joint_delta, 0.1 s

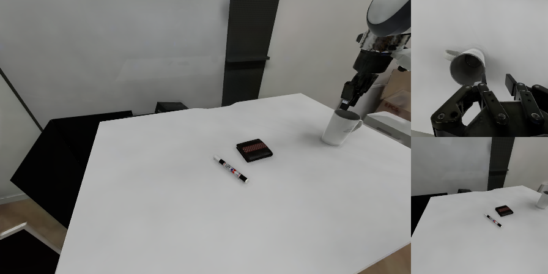R joints -14 24 -9 -112 0 139 -30, 578 -246 184, 1 -8 -100, -15 99 -8, 40. Camera 284 389 427, 73 -30 -61, -37 -93 2

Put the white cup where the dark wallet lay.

R483526506534510492468499
